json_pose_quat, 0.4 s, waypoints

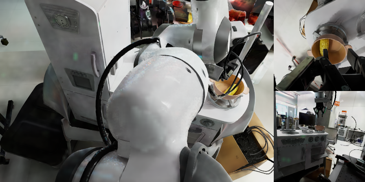R 663 -256 458, 7 -36 -93, 71 67 -21, 40. Camera 156 39 1047, 60 -1 -80, -2 -100 0
{"arm": {"position": [0.663, -0.256, 0.458], "rotation": [0.103, 0.372, 0.909, -0.157], "gripper": 0.040}}

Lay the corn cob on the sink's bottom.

{"arm": {"position": [0.697, -0.330, 0.374], "rotation": [0.080, 0.382, 0.903, -0.178]}}
